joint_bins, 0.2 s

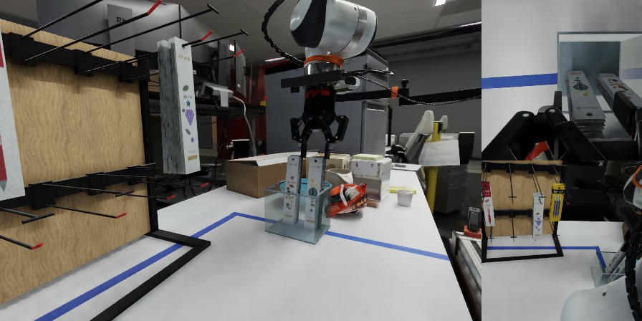R joints -16 -8 -18 -146 10 131 54, 364 -205 194, 1 20 -98, 100 -8 -1, 53. Camera 191 398 267, 54 -83 -13, -84 -54 -2

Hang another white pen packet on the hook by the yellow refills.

128 129 128 128 128 129 127 157
